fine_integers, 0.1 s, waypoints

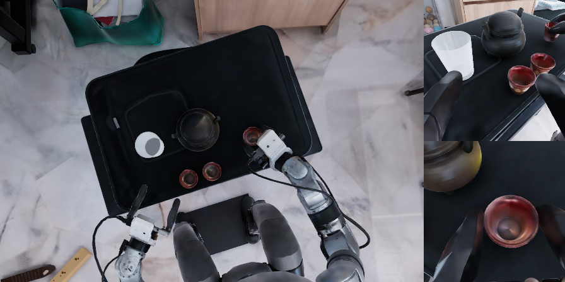R 334 -126 757, 73 34 -59, 45 -89 5, 48. L 264 140 793, 73 -62 -27, -63 -77 6, 69. Camera 248 15 1748, 11 -4 -99, -31 -95 0
33377,-12582,75748,-25830,-6490,-13289,4802,26401,13950,79255,20875,-6925,15449,6866

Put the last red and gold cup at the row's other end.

32337,-11338,75714,-25356,-7315,-13069,3808,26353,13978,79317,20841,-6970,15527,6920
